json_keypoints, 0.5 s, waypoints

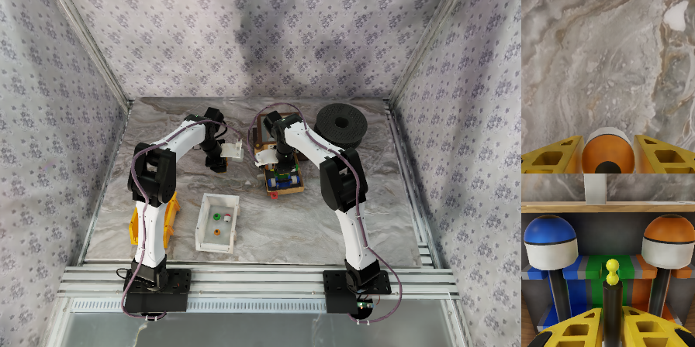R 381 -86 61, 0 1 -100, 99 16 0, 10. L 406 128 44, 0 -26 -97, -100 -1 1, 29. Camera -138 -15 952, 49 1 -87, 1 -100 0
{"right": {"points": [380.5, -87.3, 181.3, 365.8, -88.0, 61.2, 395.3, -83.3, 61.3]}, "left": {"points": [405.9, 159.3, 159.4, 381.0, 127.6, 43.7, 430.2, 128.2, 43.5]}}

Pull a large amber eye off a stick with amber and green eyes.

{"right": {"points": [380.5, -88.0, 151.7, 369.9, -88.7, 31.8, 389.7, -85.7, 31.7]}, "left": {"points": [405.4, 154.1, 134.1, 386.0, 128.9, 16.8, 424.7, 129.7, 16.6]}}
